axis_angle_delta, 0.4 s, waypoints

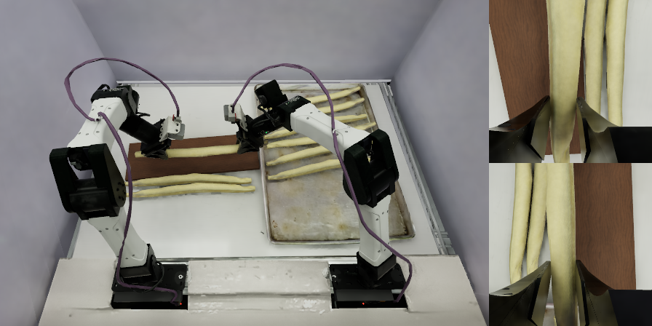R 371 55 126, -7 79 -60, 100 9 0, 27. L 356 280 123, 4 -58 -81, -100 -5 -2, 29. Camera -109 45 859, 50 -1 -87, -1 -100 1

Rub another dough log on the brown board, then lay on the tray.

right position: -0.9 -8.2 -0.5; rotation: -0.94 0.02 0.35 7.5; gripper: 2.0
left position: -1.9 -8.2 -0.1; rotation: -0.80 0.35 0.49 4.9; gripper: 2.1
